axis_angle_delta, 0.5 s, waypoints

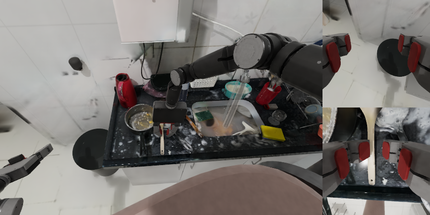R 452 -215 16, 6 8 -100, -40 -91 -10, 24. L 614 424 25, 74 3 -68, 3 -100 0, 106. Base. Head -24 52. Camera 71 -30 777, 57 -25 -78, -41 -91 0

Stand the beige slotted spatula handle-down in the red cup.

right position: 0.4 0.1 0.3; rotation: 0.10 -0.95 -0.29 0.5; gripper: 3.1
left position: 0.0 0.0 0.0; rotation: -0.26 0.75 0.61 0.3
head: 0.2 -0.1
